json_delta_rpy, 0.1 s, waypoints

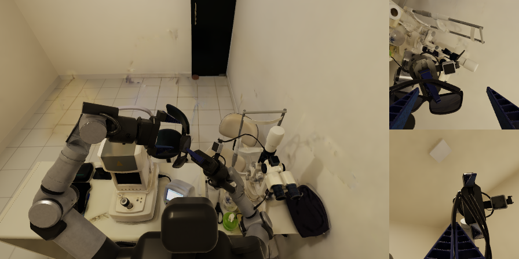R 332 -21 605, 4 54 84, 76 53 -37, 5. L 375 26 638, 32 -81 -50, 48 -32 82, 102. Camera -102 -40 1178, 68 -1 -73, -3 -100 -1

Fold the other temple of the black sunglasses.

{"right": {"position": {"x": 0.6, "y": 0.1, "z": -0.3}, "rotation": {"roll": 0.0, "pitch": 0.1, "yaw": 0.0}, "grip": 0.00}, "left": {"position": {"x": -11.7, "y": 41.9, "z": 36.9}, "rotation": {"roll": -0.6, "pitch": -0.4, "yaw": 0.2}, "grip": 1.00}}
